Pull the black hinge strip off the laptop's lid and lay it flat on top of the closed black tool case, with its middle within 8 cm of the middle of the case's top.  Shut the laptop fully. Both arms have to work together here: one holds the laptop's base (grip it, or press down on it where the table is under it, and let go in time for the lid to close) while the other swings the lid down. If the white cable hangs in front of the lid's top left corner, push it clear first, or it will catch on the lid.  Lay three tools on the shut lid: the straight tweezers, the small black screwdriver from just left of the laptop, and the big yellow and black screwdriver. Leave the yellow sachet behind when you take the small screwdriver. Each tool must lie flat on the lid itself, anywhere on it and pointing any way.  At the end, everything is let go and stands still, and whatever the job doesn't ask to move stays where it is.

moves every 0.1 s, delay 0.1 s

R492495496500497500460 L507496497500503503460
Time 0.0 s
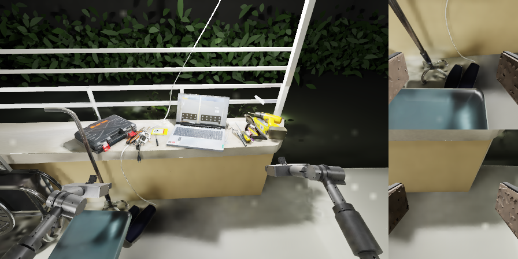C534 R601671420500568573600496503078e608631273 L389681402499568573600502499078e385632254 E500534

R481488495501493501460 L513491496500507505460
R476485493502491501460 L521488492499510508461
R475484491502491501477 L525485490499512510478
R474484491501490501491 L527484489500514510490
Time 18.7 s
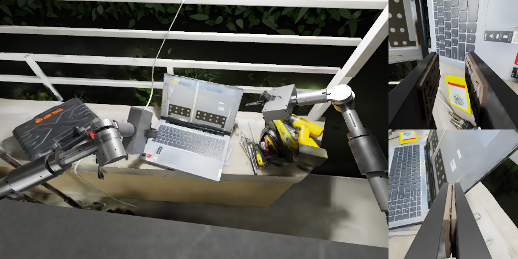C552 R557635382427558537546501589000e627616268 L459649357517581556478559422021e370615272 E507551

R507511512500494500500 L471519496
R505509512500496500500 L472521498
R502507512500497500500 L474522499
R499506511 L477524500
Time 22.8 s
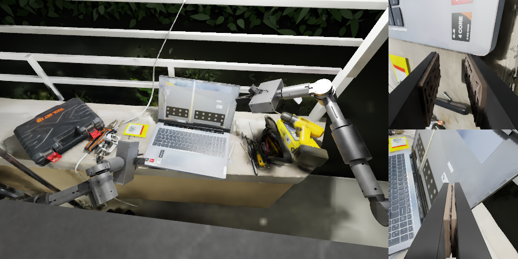C552 R547636392429557541550501587000e620614275 L444675344508580559487559421020e364614245 E507551

R493497500500503500500
R495499500500502500500
R496499501500502500500
R496498501500502500500
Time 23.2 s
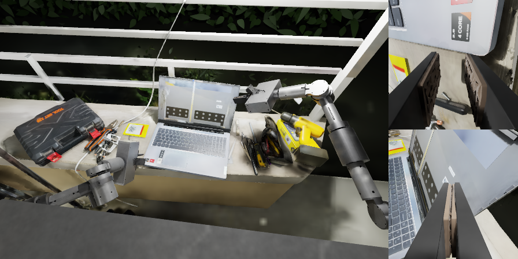C552 R545635392431557544554501584000e618615274 L444675344508580559488559421020e364614245 E507551

R496498501500502500500
R496499500500502500500
R497500500
hold
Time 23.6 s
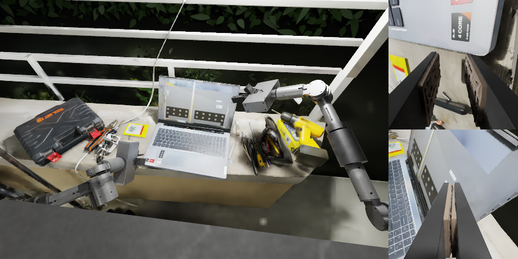C552 R543634392432557545556501583000e617616273 L444675343508580559488559421020e364614245 E507551

hold
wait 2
R502505508500498500500 L495494502
R504511516500495500500 L490488503
R505512518500497500500 L497478506
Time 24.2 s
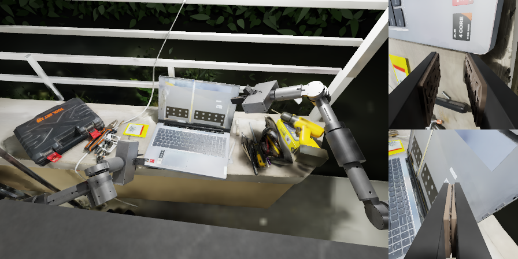C552 R543638394430558542553501585000e616615275 L444673343509581558488559420020e364614246 E507551

R504509518 L505470509
R503509516 L516473512
R502508514 L524480514
R502507513 L528486514
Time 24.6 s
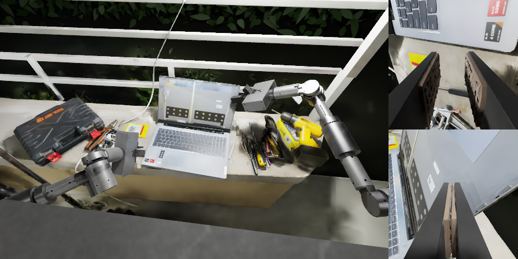C552 R545642401430558542552502585000e615612280 L449663347508581558489559420020e368616252 E507551

R502507512 L530489514
R500500502 L529493517
R498492492 L528495519
R498491489 L527497521
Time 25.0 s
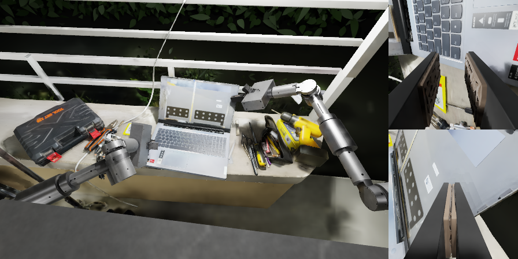C552 R545642403430557542552501585000e615611282 L460660353509581558488559420020e378620261 E507551

R499492490 L525499523
R500496494 L524501525501501500500
R500499498 L523502526
L522502526
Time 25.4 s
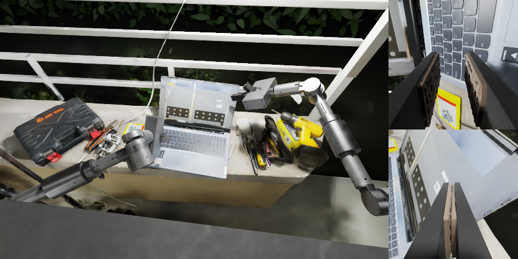C552 R544639401430557543553501585000e616612280 L470661362509581558488559420020e387621271 E507551

L522502526501501500500
L522502526
L522502525501501500500
L522502525
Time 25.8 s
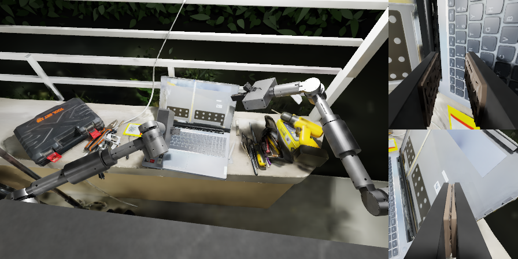C552 R544639400430557543553501585000e616612280 L479663373510580559487559421020e395620280 E507551

L520502524501501500500
L514500516
L509502512
L508505513
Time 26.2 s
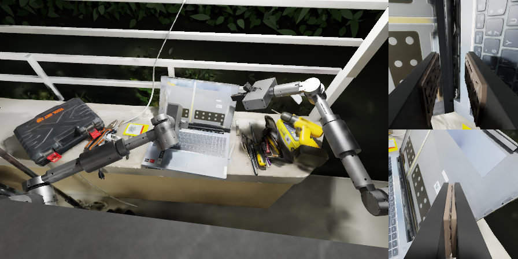C552 R544639400430557543553501585000e616612280 L486664381510580559486560422020e402618287 E507551

L508505512
L507503510
L503504507
L501504506
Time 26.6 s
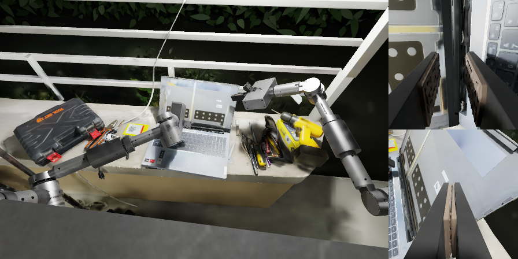C552 R544639400430557543553501585000e616612280 L489666385511580559486560422020e405617290 E507551

L500504505
L500503504
L500504504
L500504504
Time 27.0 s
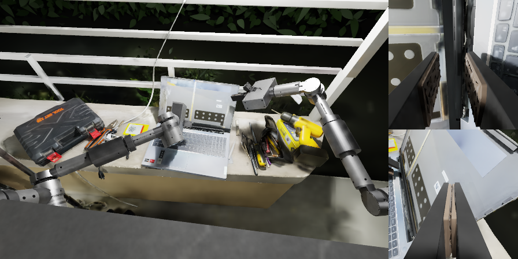C552 R544639400430557543553501585000e616612280 L489668387511580559486560421020e405617290 E507551

L500503503
L499502503
L499501502
hold
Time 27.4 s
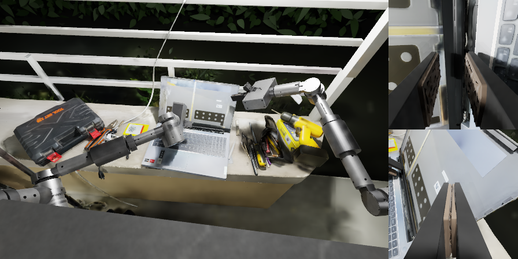C552 R544639400430557543553501585000e616612280 L489669387511580559486560421020e406617291 E507551

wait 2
L502502501
L503504501500499501500
L504503501
L504502501
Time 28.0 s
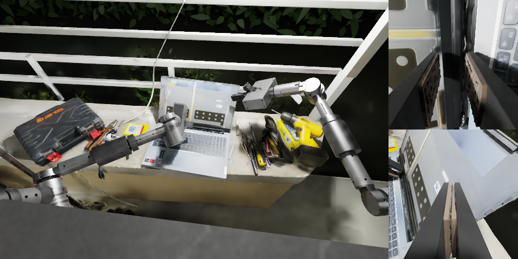C552 R544639400430557543553501585000e616612280 L490671388510580559486560421020e407617291 E507551

L502503501
L501504502
L500504503
L500502502
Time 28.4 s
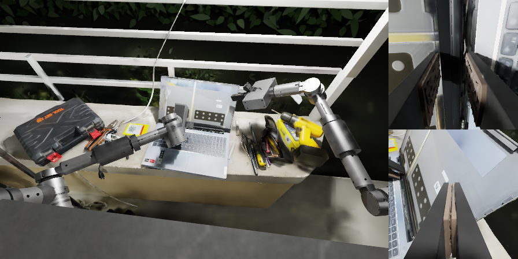C552 R544639400430557543553501585000e616612280 L491672389509580559486560421020e408616292 E507551

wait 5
L500501500
hold
L500501500
L500501500
L500502500
L501502501
L501502501
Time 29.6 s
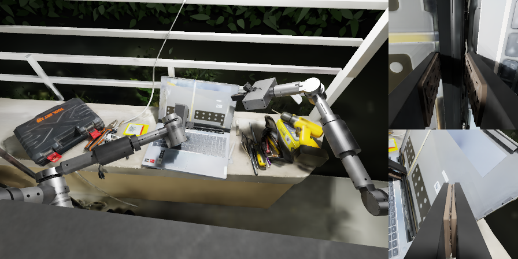C552 R544639400430557543553501585000e616612280 L490673389509580559486560421020e408616292 E507551

L500502501
L500502502
hold
hold
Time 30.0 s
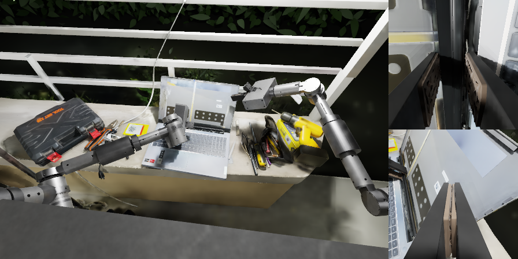C552 R544639400430557543553501585000e616612280 L490673390509580559486560421020e408616292 E507551

hold
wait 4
L500501500500500500494
L500500500500500500494
L500500500500500500495
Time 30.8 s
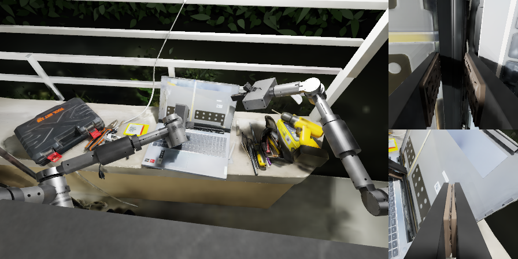C552 R544639400430557543553501585000e616612280 L491673390509580559487560421019e409616292 E507551

L500501500500500500495
L501501500500500500495
L500501500500500500505
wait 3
L500497497
L500495495
L499489491
L498484488
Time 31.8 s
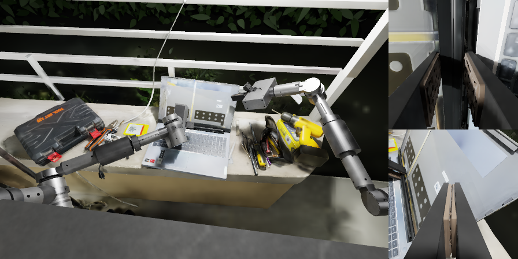C552 R544639400430557543553501585000e616612280 L491672388509580559487560421019e408616291 E507551

L498482487
L497483487
L498491493
L499499498
